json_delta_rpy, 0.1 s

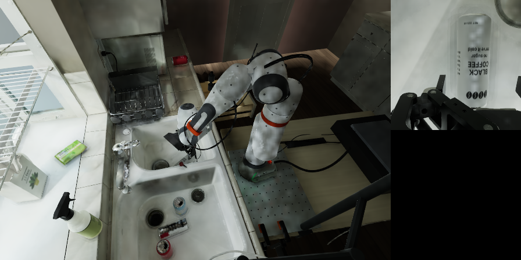R 373 -115 -90, 10 18 -98, 56 -82 -9, 88. Camera 398 486 900, -9 -61 -78, -99 15 0

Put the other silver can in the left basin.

{"arm": {"position": {"x": 1.1, "y": 0.0, "z": -7.9}}}
